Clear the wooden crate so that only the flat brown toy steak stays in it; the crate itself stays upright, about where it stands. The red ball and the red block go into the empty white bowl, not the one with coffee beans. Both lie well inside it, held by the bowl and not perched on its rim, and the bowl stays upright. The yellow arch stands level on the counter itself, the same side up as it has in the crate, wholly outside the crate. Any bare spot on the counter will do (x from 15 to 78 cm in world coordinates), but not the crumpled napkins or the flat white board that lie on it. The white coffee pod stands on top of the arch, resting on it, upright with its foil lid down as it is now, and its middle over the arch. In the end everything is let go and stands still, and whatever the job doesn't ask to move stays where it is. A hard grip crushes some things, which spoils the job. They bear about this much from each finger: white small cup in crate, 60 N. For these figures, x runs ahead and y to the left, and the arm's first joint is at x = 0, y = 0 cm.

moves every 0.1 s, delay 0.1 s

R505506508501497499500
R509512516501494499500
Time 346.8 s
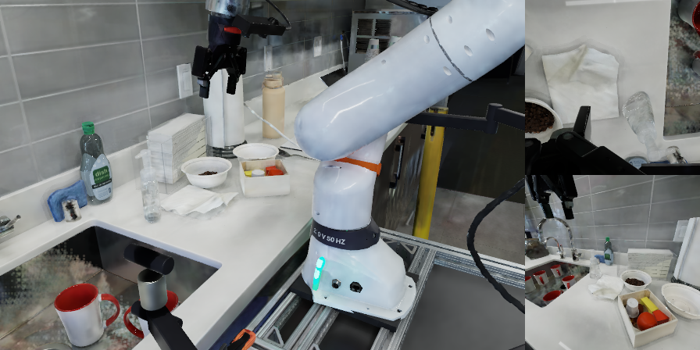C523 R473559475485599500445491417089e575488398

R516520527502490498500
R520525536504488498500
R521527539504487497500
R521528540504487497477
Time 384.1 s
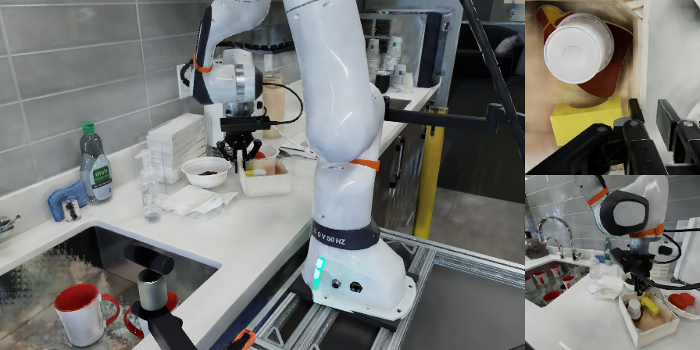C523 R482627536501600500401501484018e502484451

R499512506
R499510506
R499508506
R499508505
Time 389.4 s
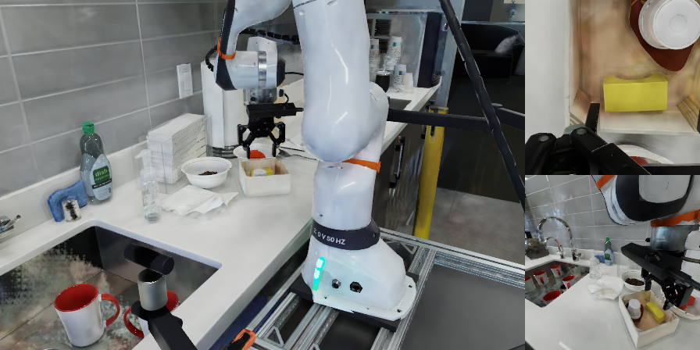C523 R498620544500600500403500477076e510482452

hold
hold
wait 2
R502509500500497500500
R504518501500494500500
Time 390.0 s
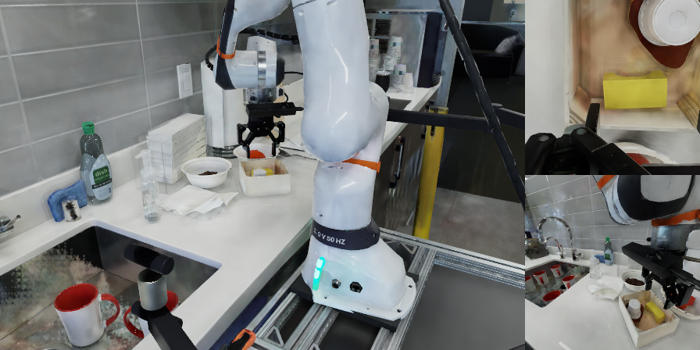C523 R498619544500600500403500477076e510482452

R504517501501494500500
R505520503502496499500
R503519504502498499500
R501519504
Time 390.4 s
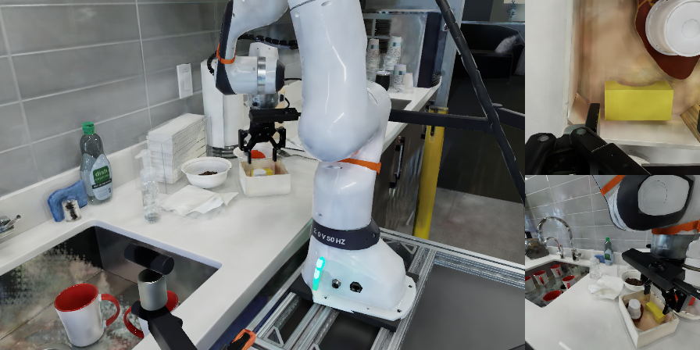C523 R498624543499600498404499472076e508484455

R501517505
R501513506
R502511506503500499500
R501510506503500499500
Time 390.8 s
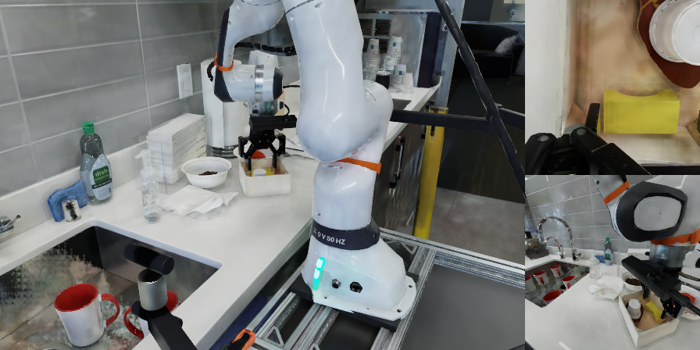C523 R498629543499600498404499472076e505486457

R501510505
R501510505
R502507505
R502504505
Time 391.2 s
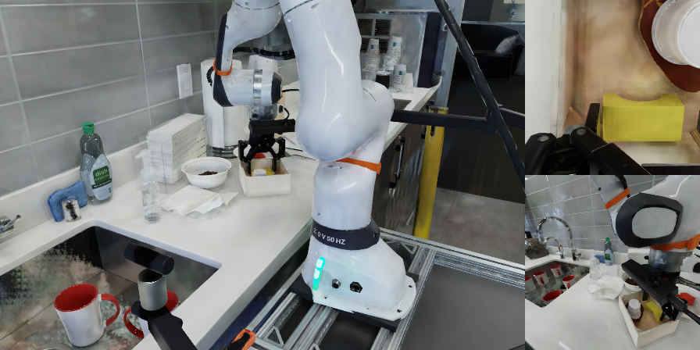C523 R498632543499600498404499472076e504487459

R502501505
R501499505
R501499504
hold
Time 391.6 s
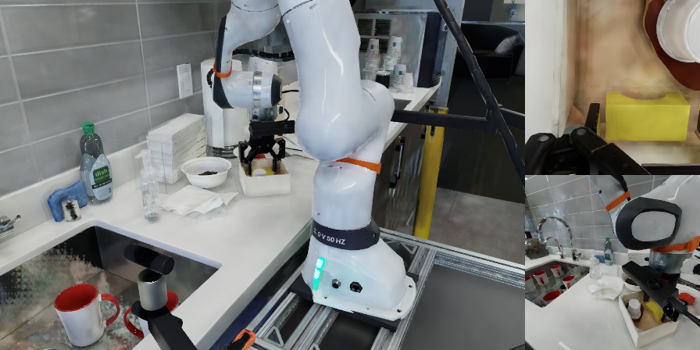C523 R498633544500600499404500472076e503488459

hold
hold
hold
R501501498
R501501498
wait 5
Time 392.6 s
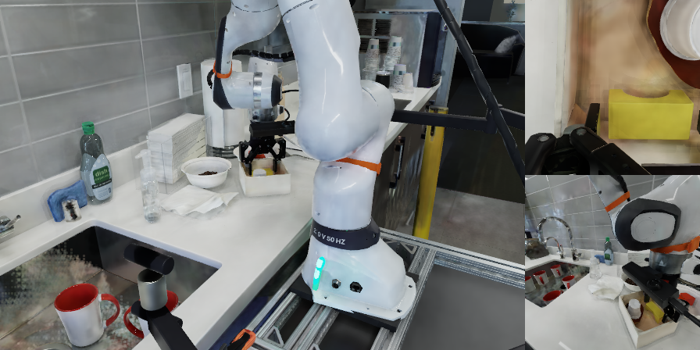C523 R499633545500600500404500472076e503488459

R499499500500500500460
R499499500500500500460
R499499500500500500460
R499499500500500500460
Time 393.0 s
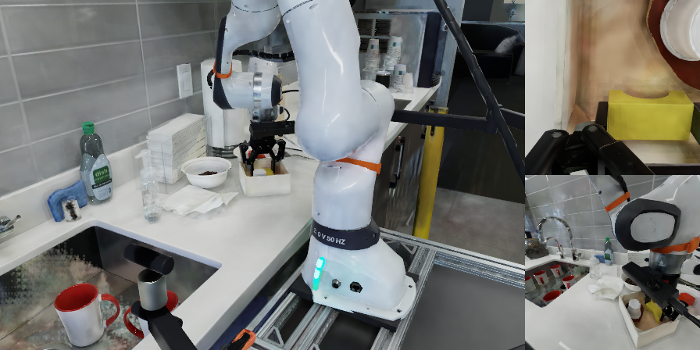C523 R499633545500600500404500472062e503488459

R499499500500500500460
R499499500500500500460
R499499500500500500460
hold
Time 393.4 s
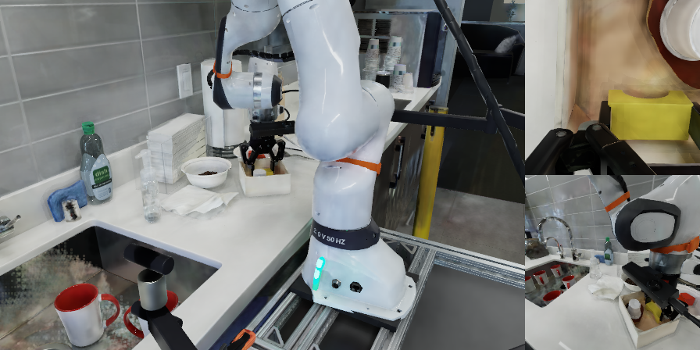C523 R499633545500600500404500472060e503488459

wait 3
R500493496
R501488492
R502471489
R504456487
R504440478
R504431468498502502490
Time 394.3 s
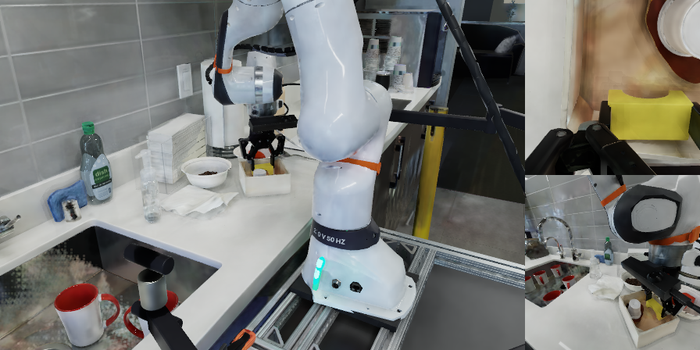C523 R499627545502600502405503470060e507485455

R504446454498502503490
R504465442497502504490
R505483435497502504490
R504493447497502503490
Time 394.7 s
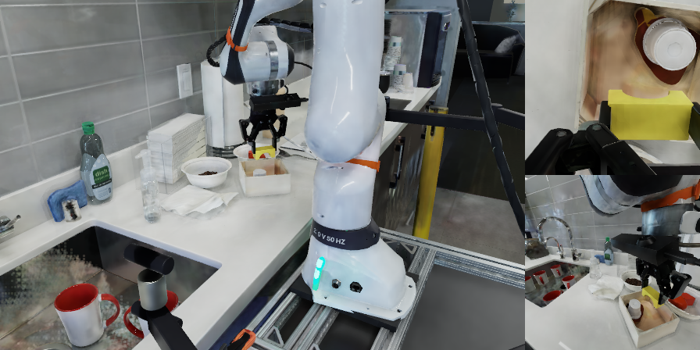C523 R500612536502600502405503470060e524476445

R504496449498502503490
R505497451499502502490
R507497448
R506497457
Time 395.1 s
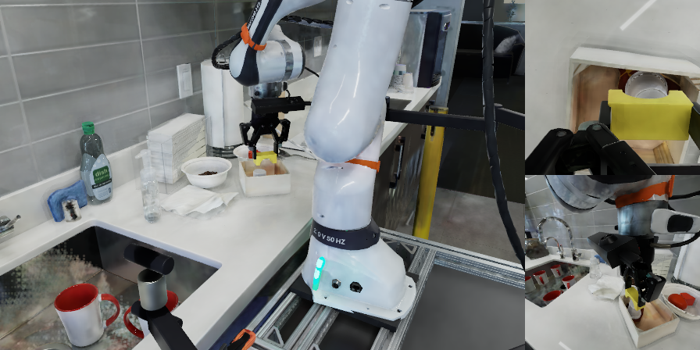C523 R501611522501600501405501470060e540474438

R506502458
R507509458
R509514458
R507526469
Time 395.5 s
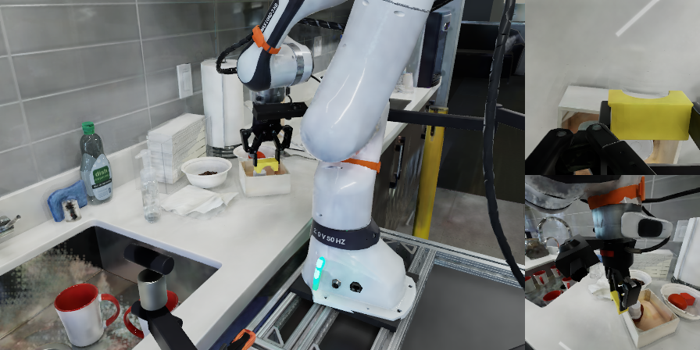C523 R501613511500600500405500470060e549474432

R506533481
R506537491
R508531498499503498490
R508530501499502497490
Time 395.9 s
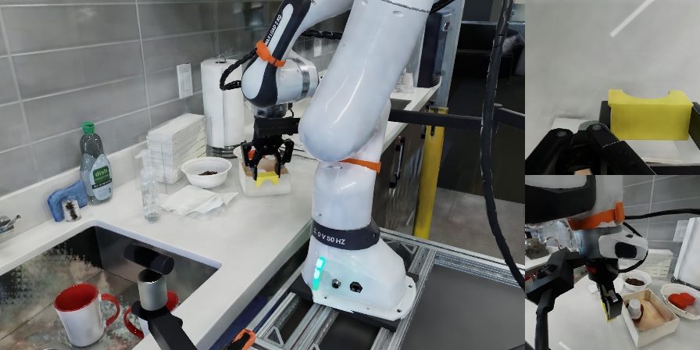C523 R501620504497600501405498470060e548474433

R507527503499501497490
R507525503499500497490
R508523503499500497490
R508520503500500497490
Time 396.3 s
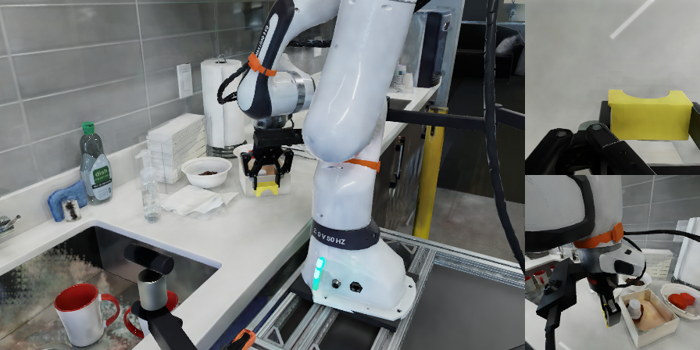C523 R501626503497600500404498471060e539474438

R508515504
R508513504
R508512503
R508513503
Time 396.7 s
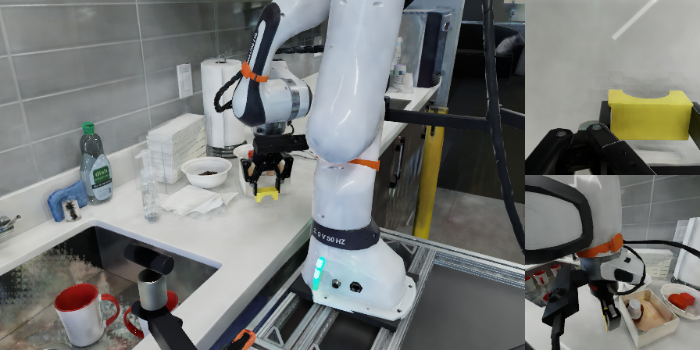C523 R501630503498600501404498471060e533474441

R508513503
R508511503
R508508503
R506505504
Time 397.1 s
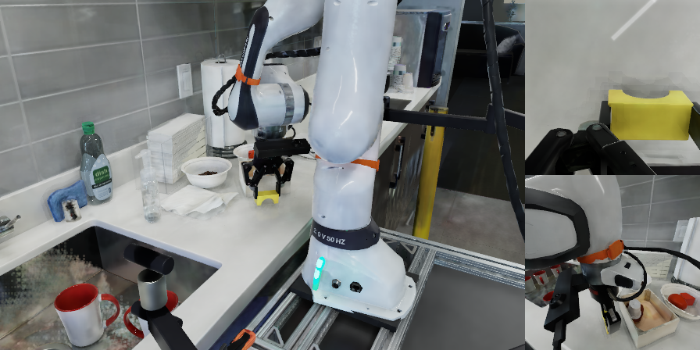C523 R501632503498600500404498472060e528475442

R505503504
R504502504
R504502504
R504502504
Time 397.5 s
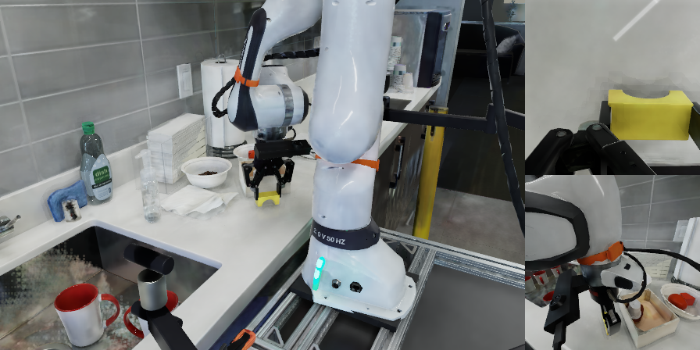C523 R502633503499600500404499471060e527475442

R504502504
R503501503
R502501502
hold
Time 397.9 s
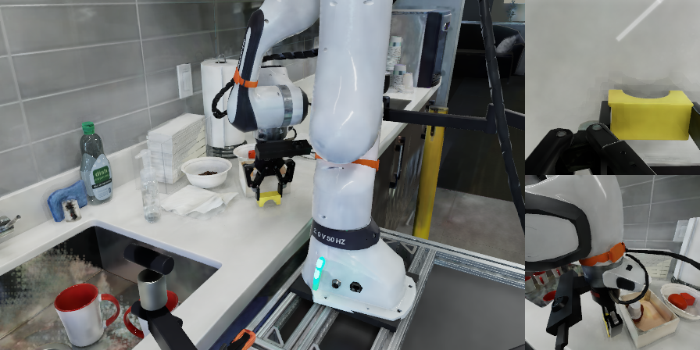C523 R503633504500600501404500471060e525475443

hold
hold
hold
hold
R499499499499500500514
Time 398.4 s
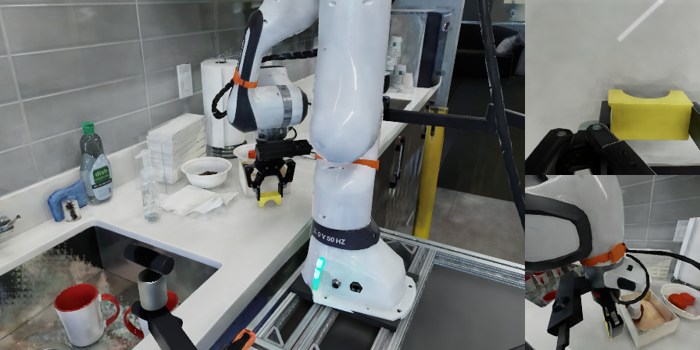C523 R503634504500600501404500471060e525475443

R499499499499500500514
R499499499499500500514
R499499499499500500508
hold
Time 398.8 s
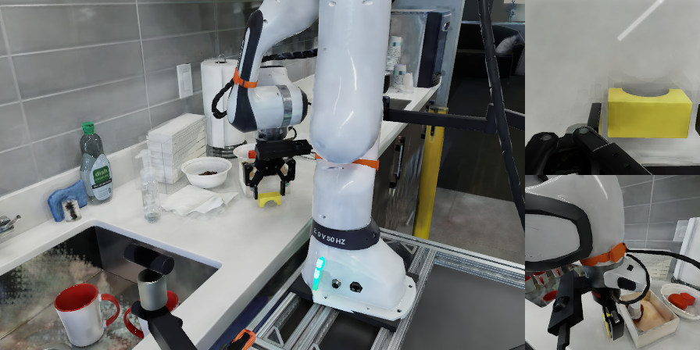C523 R503633505500600501404500471074e525475443

hold
R500500498
hold
hold
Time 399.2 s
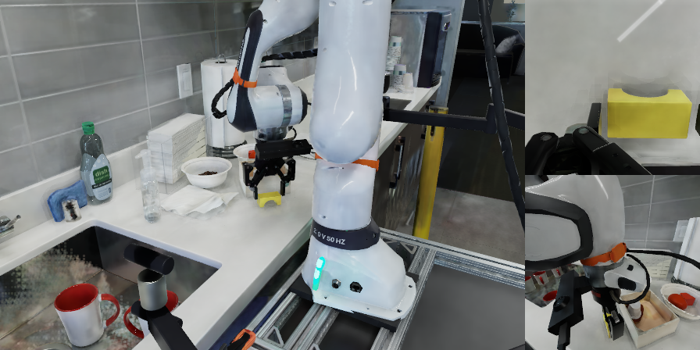C523 R503633504500600500404500471074e525475443

hold
hold
R499492500
R499484500
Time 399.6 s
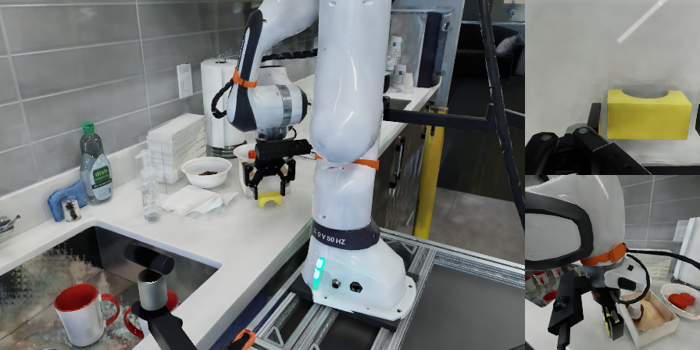C523 R503633504501600500404501471074e526475443

R499467500
R498452499501502503500
R496440505501503504478
R493433512501503505478
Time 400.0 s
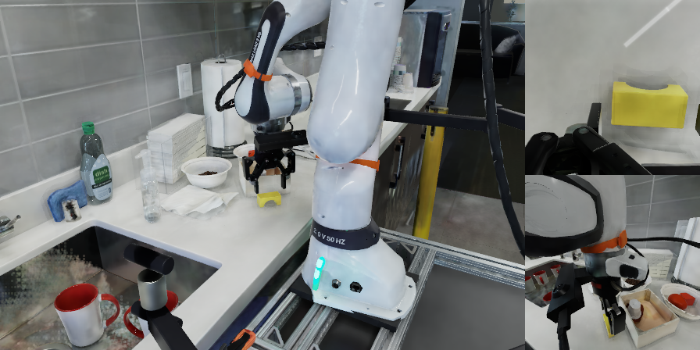C523 R504627505504600499405503469073e536474439

R487448524502503504480
R486467533502502503490
R487486535
R491499525
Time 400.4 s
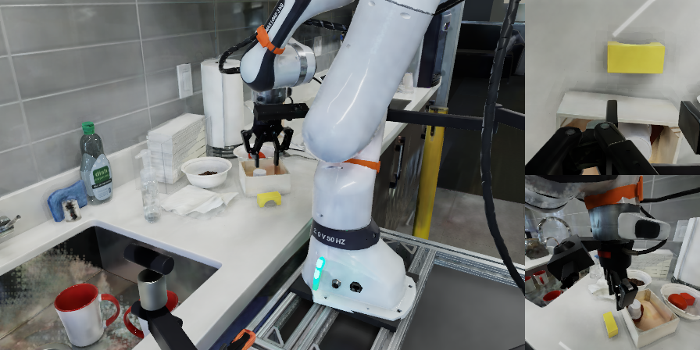C523 R501611512498600500404498471051e551475432

R493506524500500497500
R494509523500500496500
R495509524500500497500
R495508523501500497500
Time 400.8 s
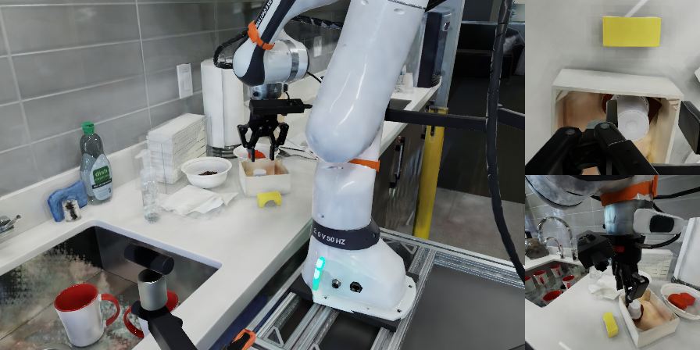C523 R498611518497600499404497472051e546474436

R496508521
R497508518
R497508517
R497508516
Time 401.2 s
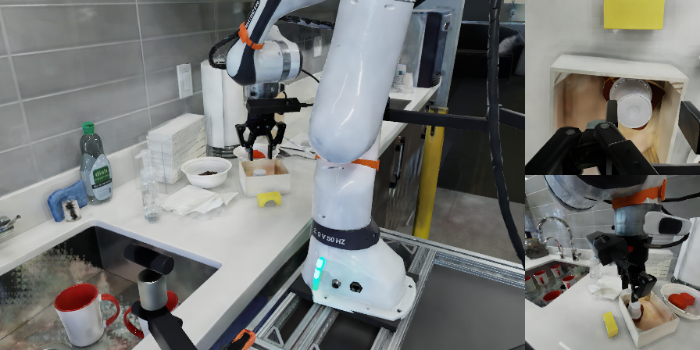C523 R497611522499600499404498472051e539474439

R497508516
R497508515
R498507512
R498507510
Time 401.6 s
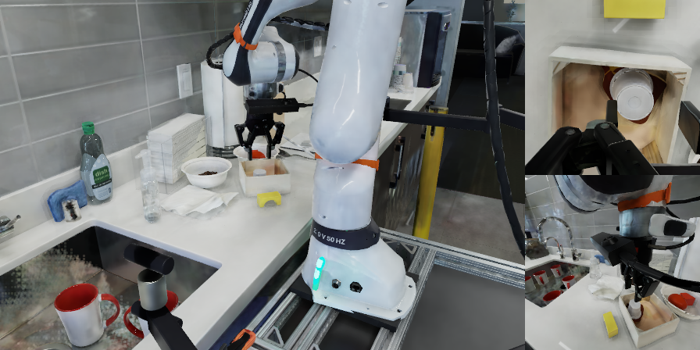C523 R496612524499600499404498472051e535474440

R499506508
R499505506
R499504506
R499504506
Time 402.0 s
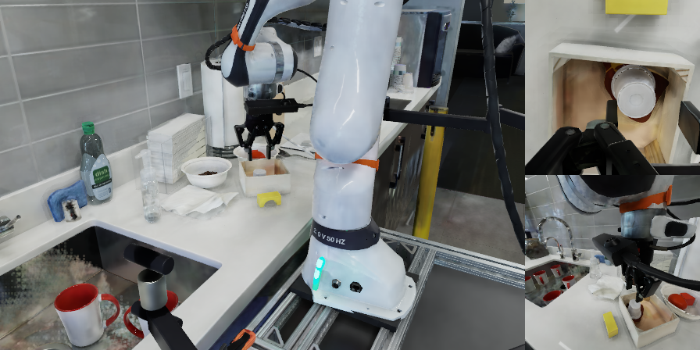C523 R496613525500600499404499472051e532474441

R499504504
R500503503
R500502501
hold
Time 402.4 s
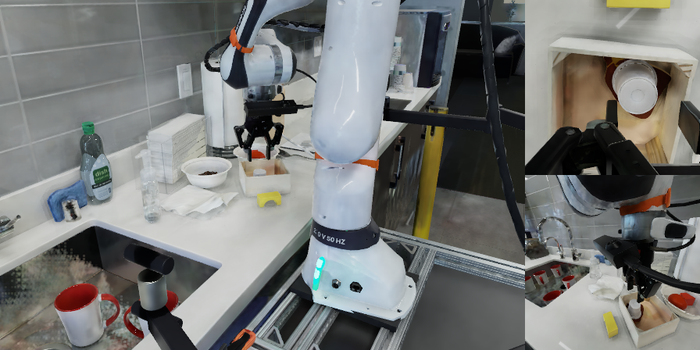C523 R496614527500600500404500472051e531475442

hold
hold
hold
R500509500
R501518500
